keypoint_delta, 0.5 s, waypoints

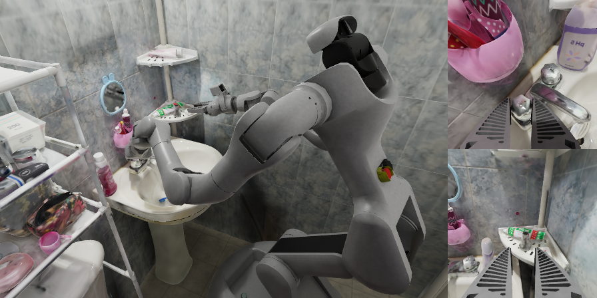R -148 569 1185, -82 31 48, 49 -4 87, 45. L -400 720 977, -38 73 57, 92 24 31, 42. Base. Camera 775, 0 56 83, 100 0 0

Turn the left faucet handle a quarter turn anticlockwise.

R500500500498500496502500504 L517508506450479505480500465 B500500498
